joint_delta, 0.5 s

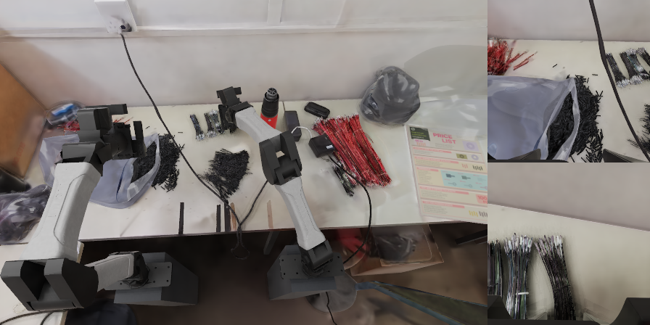R joints 24 148 128 -31 9 11, 565 -37 13, 62 10 -78, 17 -99 0, 44. L joints 0 72 69 -42 0 -1, 331 270 216, 71 0 -70, 1 -100 1, 74. Camera -109 -43 877, 50 -3 -87, -6 -100 1

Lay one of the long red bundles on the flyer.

R507394444485510499499
